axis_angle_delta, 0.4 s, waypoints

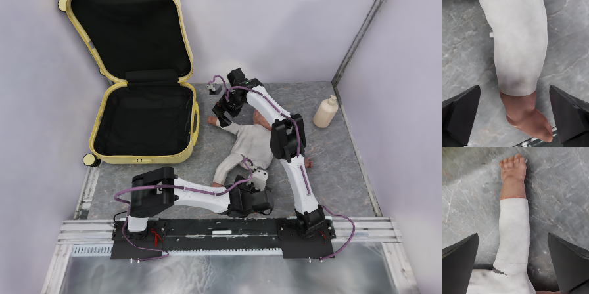R 474 -22 73, 18 53 -83, 88 -46 -10, 87. L 124 -111 34, 63 -32 -71, -44 -90 2, 82. Camera -181 -8 937, 50 1 -86, 0 -100 -1

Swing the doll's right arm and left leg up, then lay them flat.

right position: 1.7 2.0 -2.4; rotation: 0.03 -0.93 -0.36 3.2; gripper: 8.7
left position: 1.1 -1.2 0.6; rotation: -0.65 -0.76 0.00 4.1; gripper: 8.2
